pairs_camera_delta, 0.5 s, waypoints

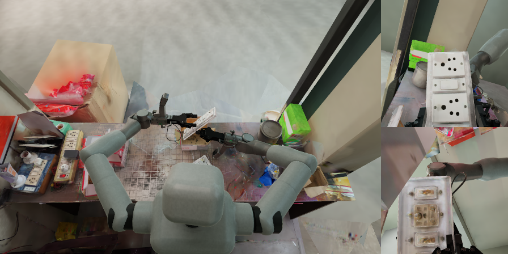R 34 24 1145, -97 -23 -9, -8 62 -78, 2. L 21 -33 1150, 100 4 -7, -8 61 -79, 69. Camera 1182, 0 -51 -86

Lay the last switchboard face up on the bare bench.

R: position x=+0 y=+0 z=+0 grip=-2 | L: position x=+16 y=+9 z=+7 rotation rx=+0.3 ry=+0.1 rz=-0.1 grip=+1
